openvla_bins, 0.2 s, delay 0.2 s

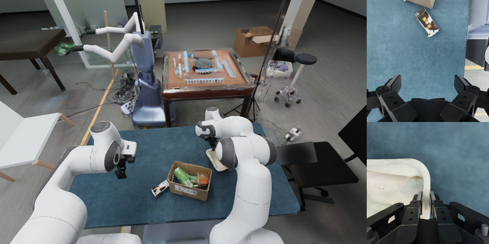R 212 189 1236, 11 82 56, -36 -50 79, 12. L -283 231 854, 3 66 75, 4 75 -66, 85. Camera 1090, -3 -68 -73

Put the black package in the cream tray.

128 128 128 128 128 127 126 128 128 128 128 128 128 255
